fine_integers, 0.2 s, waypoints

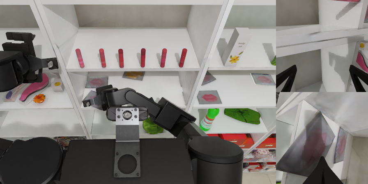R 412 140 23, 58 47 -67, 66 20 72, 0. L 338 294 338, 93 -3 -36, -36 3 -93, 99. Camera -144 -15 715, 65 -2 -76, -2 -100 1
41156,13963,2289,14537,22231,11306,0,33759,29397,33818,-14413,15074,-10206,9946

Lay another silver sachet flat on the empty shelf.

41314,14088,2686,14420,22238,11369,0,33759,29397,33818,-14413,15074,-10206,9927
